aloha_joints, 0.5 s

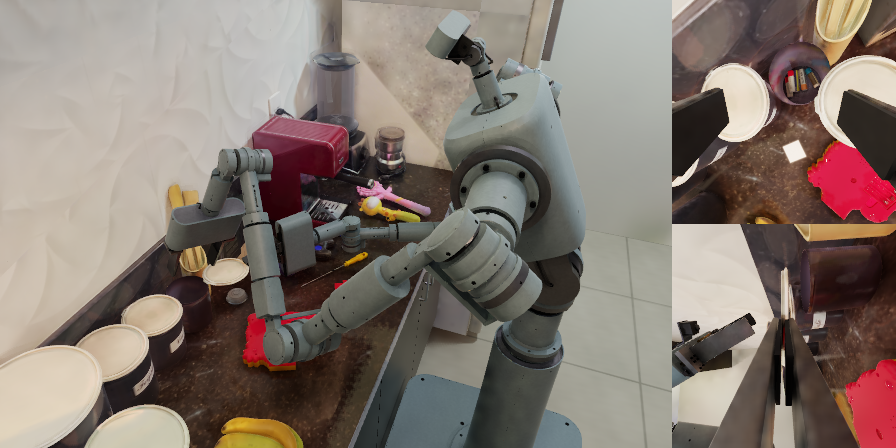R joints 139 -102 -110 -65 88 32 3, 549 134 143, 58 82 -1, -8 5 -99, 2. L joints -157 -89 126 -106 -10 116 -9, 611 266 217, 42 0 -91, -45 -87 -21, 88. Camera -27 995 948, 31 -77 -56, -93 -37 0
[-2.741, -1.553, 2.195, -1.855, -0.174, 2.033, -0.165, 1.00, 2.422, -1.781, -1.915, -1.137, 1.544, 0.561, 0.047, 0.02]

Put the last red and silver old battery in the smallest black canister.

[-2.741, -1.553, 2.195, -1.855, -0.174, 2.033, -0.165, 0.99, 2.617, -1.806, -2.061, -0.953, 1.523, 0.377, 0.088, 0.00]
